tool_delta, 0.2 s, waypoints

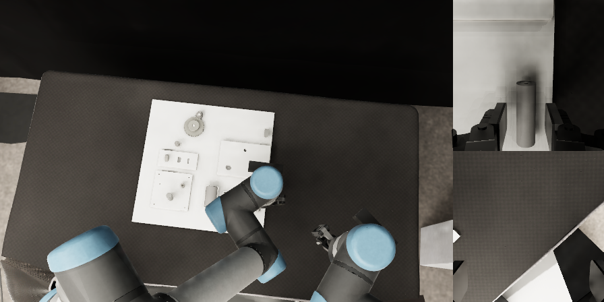R 237 1065 45, 1 100 -2, 65 -2 -76, 85. L 89 1346 213, 0 100 0, 99 0 -13, 29. Camera 1381, 0 97 26, 100 0 0

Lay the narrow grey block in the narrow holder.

L499500505500500500500
